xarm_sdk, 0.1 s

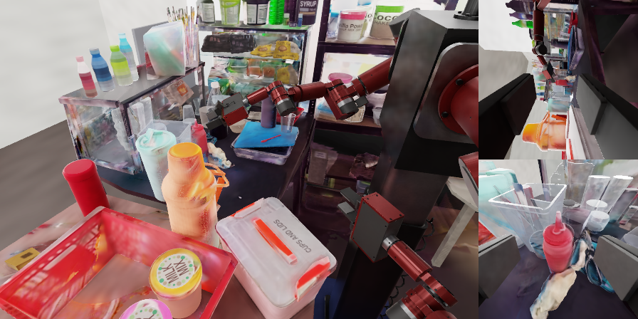R 676 -136 192, 84 31 -44, 34 -94 0, 77. L 182 162 157, 60 -80 1, -3 -4 -100, 43. Camera 307 770 675, 22 -79 -57, -96 -26 -1
right.set_servo_cartesian([675.9, -136.3, 191.9, -179.4, -63.9, 19.5])
right.set_gripper_position(844)
left.set_servo_cartesian([182.2, 162.0, 157.0, -89.5, -2.7, -143.0])
left.set_gripper_position(465)

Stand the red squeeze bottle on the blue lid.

right.set_servo_cartesian([675.8, -135.6, 191.8, -179.5, -63.9, 19.6])
right.set_gripper_position(847)
left.set_servo_cartesian([182.3, 162.0, 156.9, -89.5, -2.6, -143.0])
left.set_gripper_position(455)
